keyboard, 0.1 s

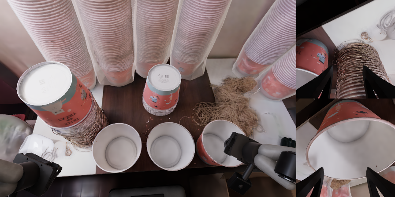R 301 519 99, 8 94 32, -88 -9 46, 61. L -260 513 39, 7 97 24, -94 -1 35, 42. Camera 693, 3 88 47, 100 -4 0

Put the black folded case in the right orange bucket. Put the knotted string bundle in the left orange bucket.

R> d7 z11 L> f1 w1
